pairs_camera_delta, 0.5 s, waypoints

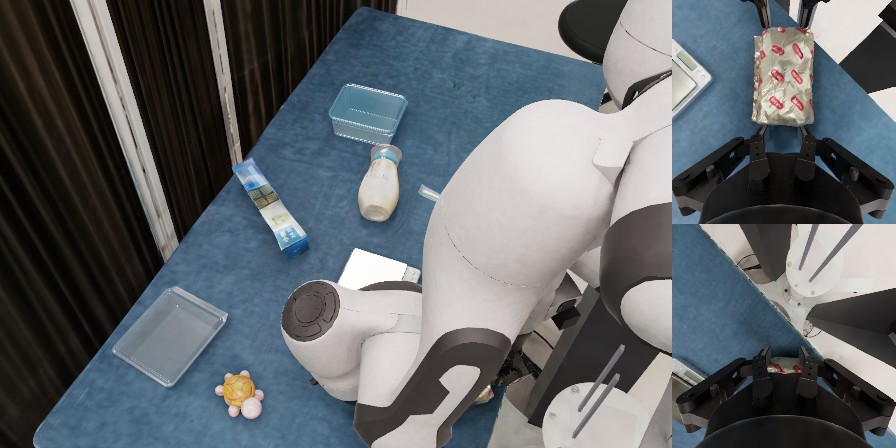R 230 205 1002, 0 63 78, 36 73 -58, 45. L 64 259 966, 28 51 81, 36 72 -58, 45. Camera 942, 0 -62 -78

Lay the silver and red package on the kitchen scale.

R: position x=-8 y=+3 z=-2 rotation rx=+0.1 ry=-0.2 rz=-0.5 grip=-1 | L: position x=+10 y=-4 z=+3 rotation rx=+0.3 ry=-0.1 rz=+0.0 grip=-1
